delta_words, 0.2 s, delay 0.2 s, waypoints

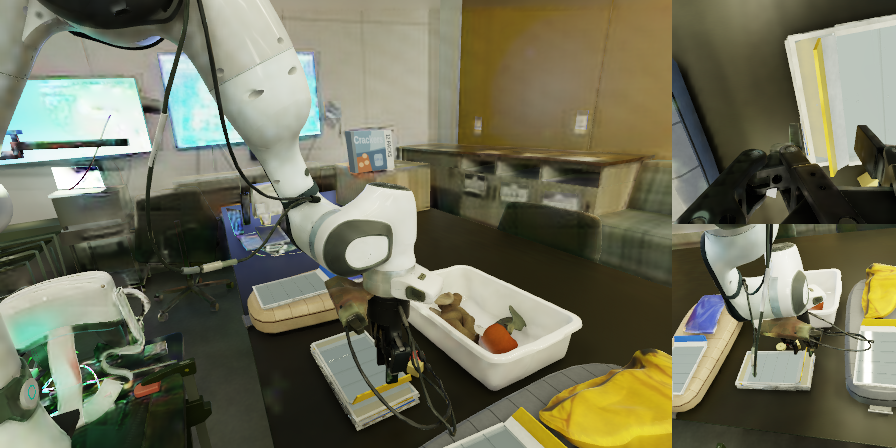R 66 446 511, -4 100 -1, -22 0 98, 45. Camera 546, -2 29 96, 100 7 0

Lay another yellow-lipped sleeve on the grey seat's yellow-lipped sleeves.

R left 3 down 35 away 4 ccw 9 tipright 2 open 1
